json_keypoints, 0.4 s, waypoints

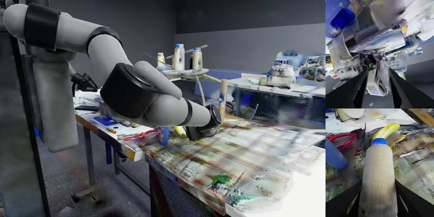R 416 -239 65, 35 74 -58, 92 -38 7, 50. L 300 404 167, 79 -22 -57, 44 85 29, 39. Camera -171 -732 388, 63 73 -28, 76 -65 0
{"right": {"points": [374.0, -327.7, 133.7, 383.4, -225.5, 62.2, 448.1, -252.2, 67.1]}, "left": {"points": [204.6, 430.5, 235.8, 312.7, 429.4, 175.9, 286.5, 379.5, 158.6]}}

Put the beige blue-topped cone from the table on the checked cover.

{"right": {"points": [340.9, -358.0, 123.9, 366.1, -266.7, 44.4, 418.2, -294.4, 51.4]}, "left": {"points": [204.7, 430.5, 235.9, 313.0, 429.7, 176.1, 286.2, 379.0, 158.5]}}
